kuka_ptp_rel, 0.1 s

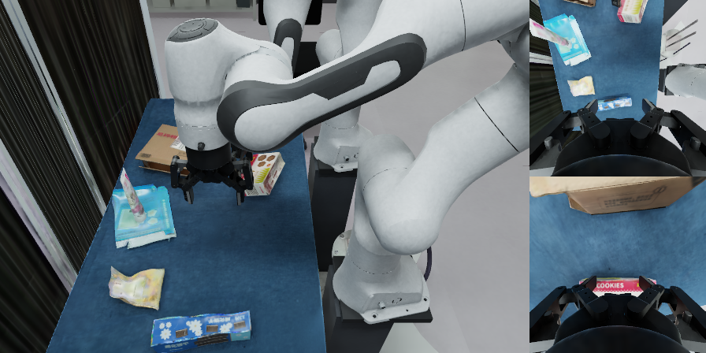R joints 23 -1 -2 -167 12 162 -14, 299 -135 46, -8 4 -100, -37 -93 0, 85. L joints -1 -41 -1 -154 -1 113 46, 330 240 310, 0 0 -100, -100 4 0, 85. Camera 236 740 847, 0 -72 -69, -100 0 0

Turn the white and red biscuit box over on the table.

R: PTP_REL {A1 -0.55, A2 1.48, A3 -0.40, A4 2.00, A5 2.09, A6 -2.43, A7 -2.85}
